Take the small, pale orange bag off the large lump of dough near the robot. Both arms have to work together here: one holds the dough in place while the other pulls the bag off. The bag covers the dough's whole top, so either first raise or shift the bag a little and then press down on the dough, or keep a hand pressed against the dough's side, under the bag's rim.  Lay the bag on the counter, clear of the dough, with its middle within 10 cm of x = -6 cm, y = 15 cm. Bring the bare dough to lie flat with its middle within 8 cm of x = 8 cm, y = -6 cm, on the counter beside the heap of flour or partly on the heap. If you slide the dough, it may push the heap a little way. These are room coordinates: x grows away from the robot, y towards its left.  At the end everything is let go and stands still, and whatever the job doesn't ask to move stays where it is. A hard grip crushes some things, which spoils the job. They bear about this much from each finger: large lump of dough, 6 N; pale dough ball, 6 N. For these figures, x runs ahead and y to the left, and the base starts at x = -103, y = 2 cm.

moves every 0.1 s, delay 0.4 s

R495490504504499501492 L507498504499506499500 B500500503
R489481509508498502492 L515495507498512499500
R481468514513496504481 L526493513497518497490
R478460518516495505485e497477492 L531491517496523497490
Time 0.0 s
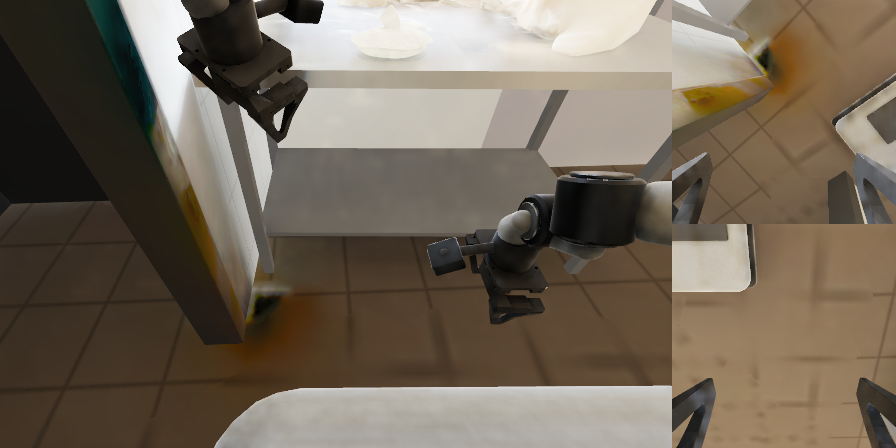C546 R557615321500600499500501600089e612527267 L473552346500595532573521435089e452478258

R477457518517495506479e496474491 L534492518495525496487
R476455520518495506486 L534493517495525497492
R476455520518495505479 L533493516496525497489
R475456518517494505486 L534493516496525497493
R474456517517494506479 L533493516495525497489
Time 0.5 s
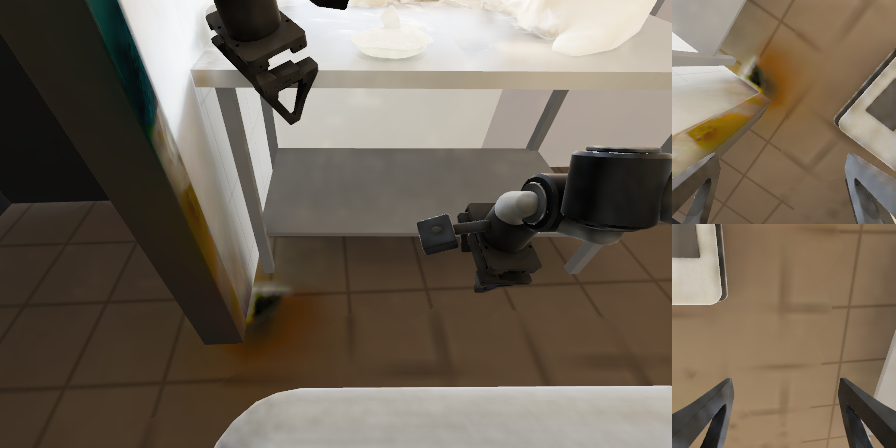C546 R549602326493598517495483598062e611521265 L482548352511596525553516417077e453478262

R473456517517494506485 L534493516495525497493
R473457517517494506480 L534494516495525497489
R473457517517494506487 L534494516495525497493
R478465513514495505486 L527497511495520498493
R482473509511496503493e493488499 L522499507496515499500
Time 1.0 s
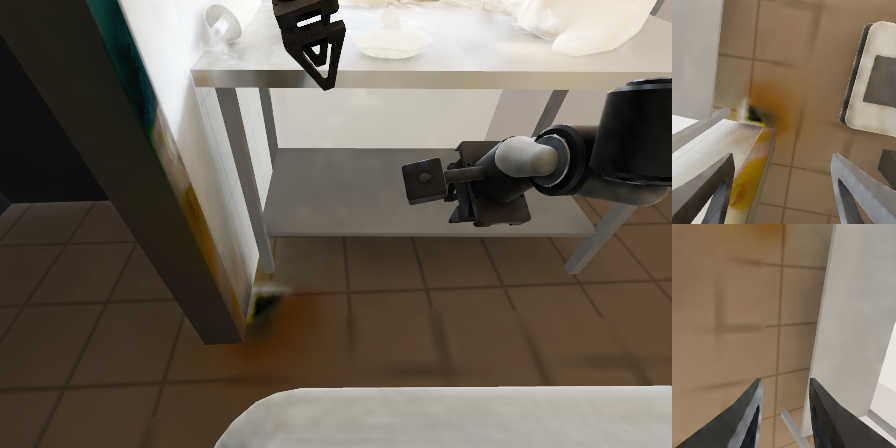C546 R538579336482587545490453588025e609511262 L497544362525596510512507401059e458482272

R489487503505498502500e494490499 L514500503498508499500
R496494502 L508500500499503499500
R500498502 L504499498
L505499498
L505498498
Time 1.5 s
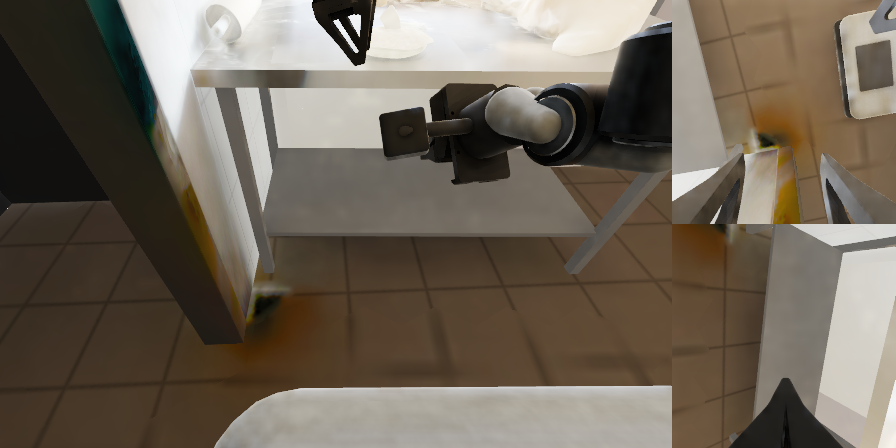C546 R527563342471573562488433574000e607506261 L508541369529595495479501402047e464488285

L505498498
L504499498
L502499499
L501499499
hold
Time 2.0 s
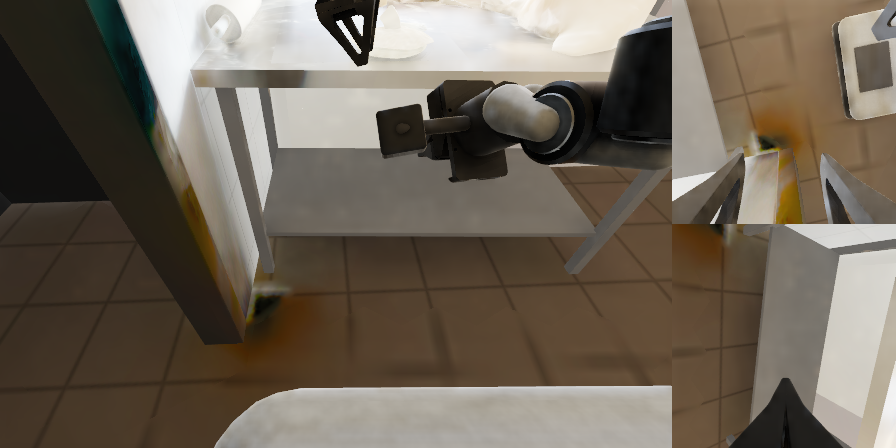C546 R527562342471573562488433573000e606505261 L509541369530595494478500402047e465488286

hold
B505499500
B510498500
B515498500
B518497500
B518497500
B518497500
B518497500
B518497500
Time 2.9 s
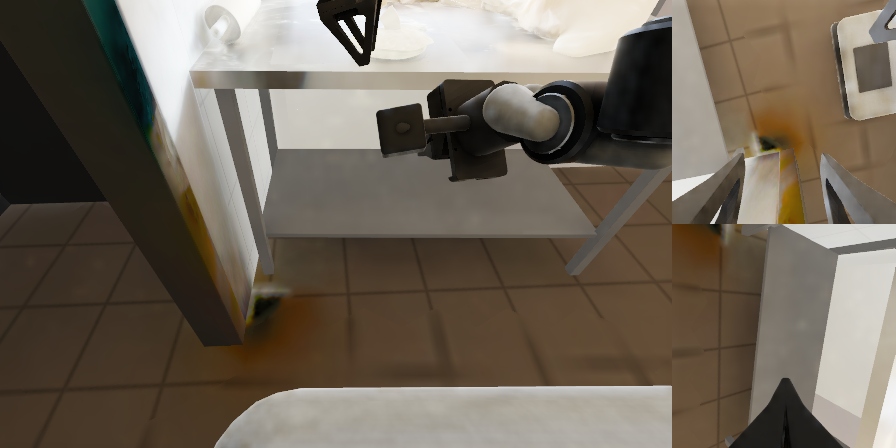C546 R527562342471573562488433573000e606505261 L509541369530595493478500402047e465488285

B519497500
B519497499
B519497500
B518497500
B518497500
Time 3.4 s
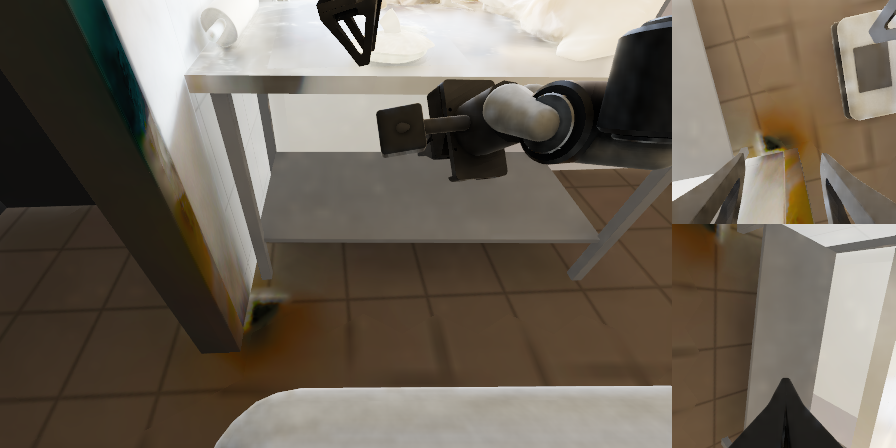C546 R527562342471573562488433573000e606505261 L509541369530595493478500402047e465488286

B518496500
B518496500
B519496500
B519497500
B519497500
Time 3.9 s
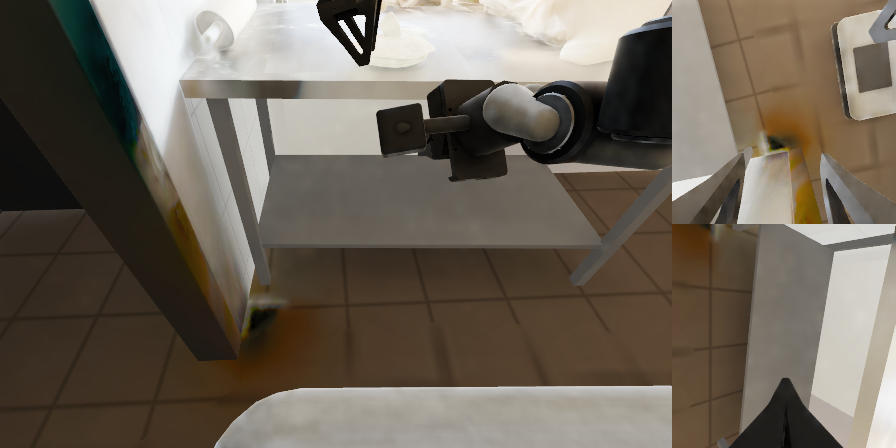C546 R527562342471573562488433573000e606505261 L509541369530595493478500402047e465488286

B519497500
B518497500
B518497500
B518497500
B518497500
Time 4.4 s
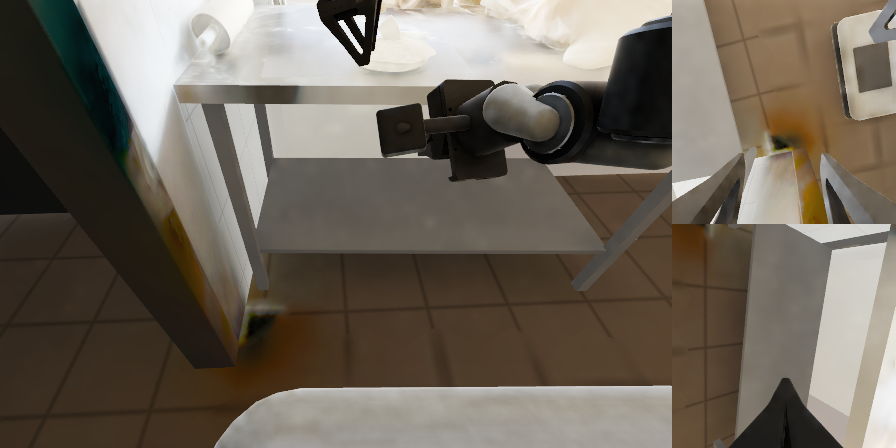C546 R527562342471573562488433573000e606505261 L509541369530595493478500403047e465488285

B519497500
B519497500
B519497500
B518497500
B518496500
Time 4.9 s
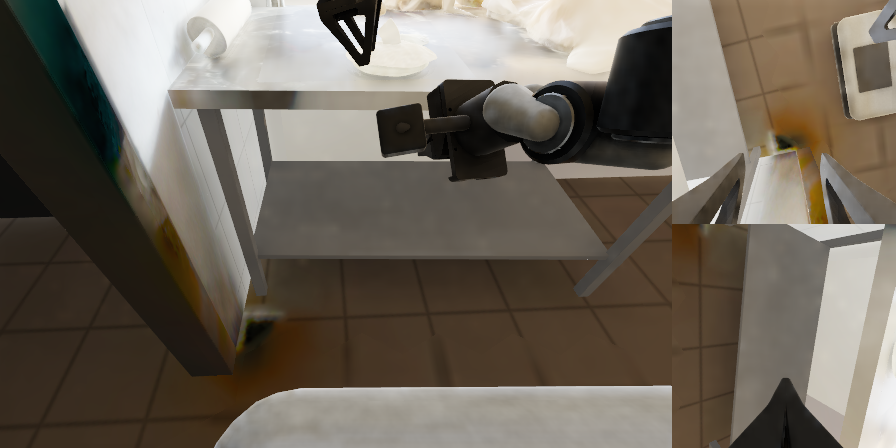C546 R527562342471573562488433573000e606505261 L509541369530595493478500403047e465488286

B518496500
B518496500
B519497500
B519497500
B519497500
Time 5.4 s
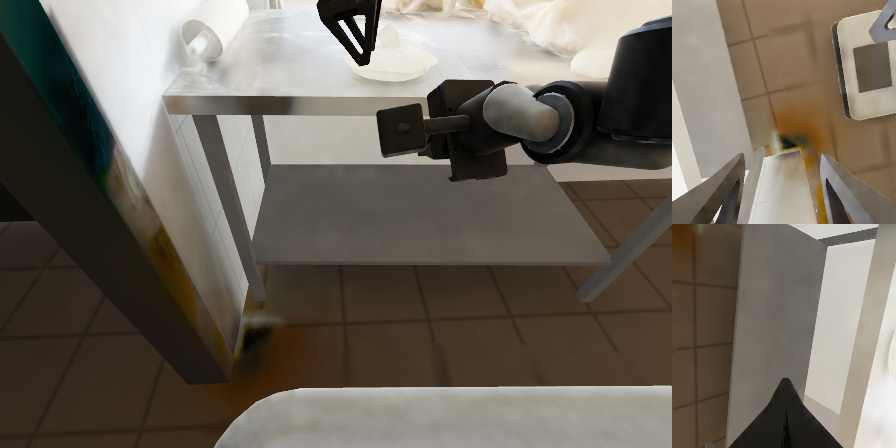C546 R527562342471573562488433573000e606505261 L509541369530595493478500403047e465488286

B518497500
B518497500
B518497500
B518497500
B518497500
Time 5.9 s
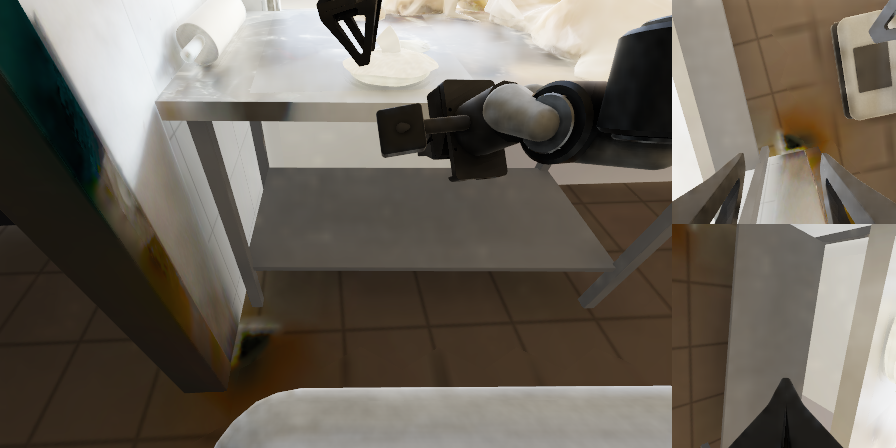C546 R527562342471573562488433573000e606505261 L509541369530595493478500403047e465488285

B518497500
B519497500
B519497500
B519497500
B519496500
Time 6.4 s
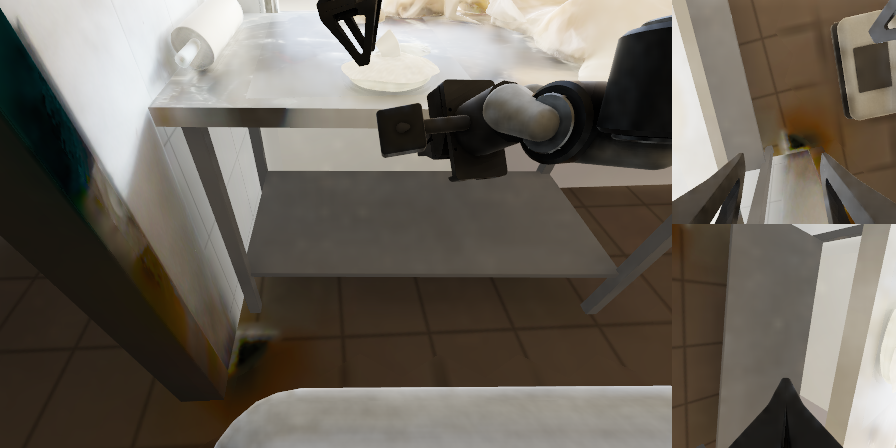C546 R527562342471573562488433573000e606505261 L509541369530595493478500403047e465488286

B518496500
B518496500
B518497500
B518497500
B519497500
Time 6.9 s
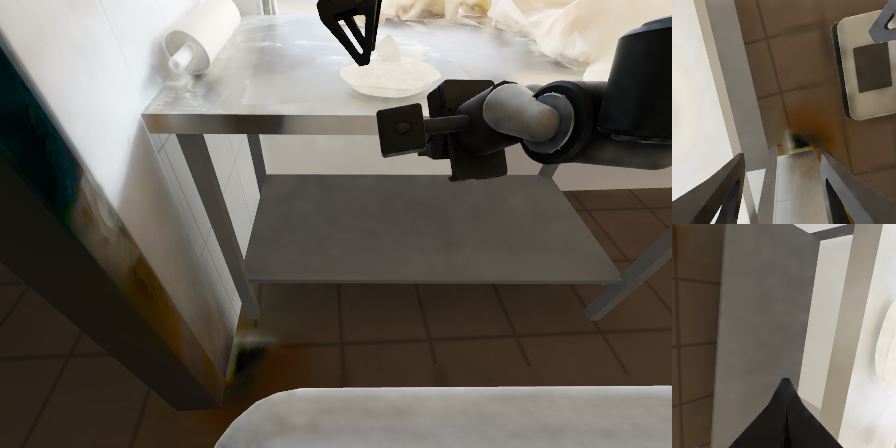C546 R527562342471573562488433573000e606505261 L509541369530595493478500403047e465488285

B519497500
B519497500
B518497500
B518497500
B518497500
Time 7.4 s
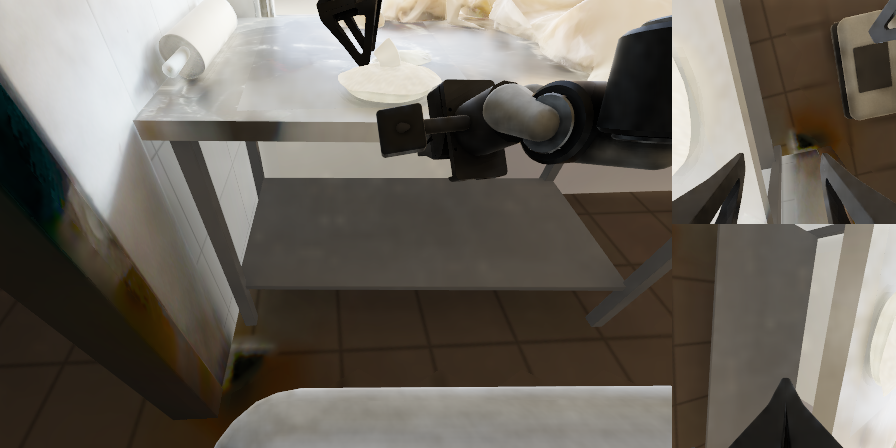C546 R527562342471573562488433573000e606505261 L509541369530595493478500403047e465488285

B518497500
B519497500
B519497500
B519496500
B518496500
